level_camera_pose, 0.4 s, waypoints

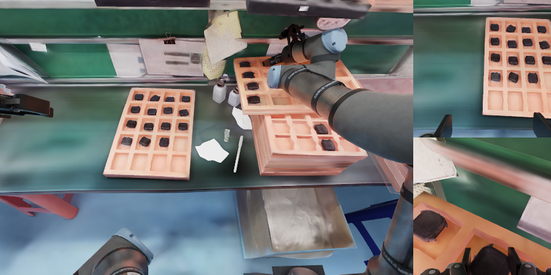R 288 565 779, -38 70 61, 85 0 53, 45. L -379 347 284, -1 87 49, 100 0 3, 88. Camera 774, 1 84 55, 100 -2 0
R572641445462570561585500553045 L405587321499587549600500503088

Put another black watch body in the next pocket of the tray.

R573633444455554571584500554045
